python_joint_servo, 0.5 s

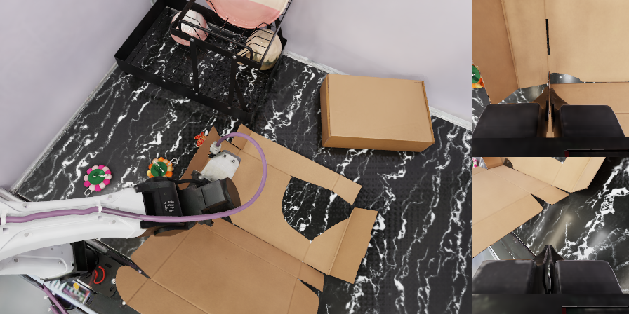R joints -43 61 27 -72 -56 -69, 130 -258 73, 45 71 -55, 47 -71 -53, 0. L joints -47 89 54 -35 -22 -39, 245 110 58, 50 1 -87, -5 -100 -4, 1. Camera 146 -20 750, 31 17 -94, 45 -89 -1
right.servo_j([-0.746, 1.063, 0.467, -1.253, -0.975, -1.208])
right.gripper.move(0.000)
left.servo_j([-0.819, 1.552, 0.947, -0.604, -0.377, -0.679])
left.gripper.move(0.001)

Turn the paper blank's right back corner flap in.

right.servo_j([-0.728, 1.057, 0.393, -1.206, -1.018, -1.229])
left.servo_j([-0.844, 1.551, 0.987, -0.693, -0.303, -0.735])
left.gripper.move(0.000)
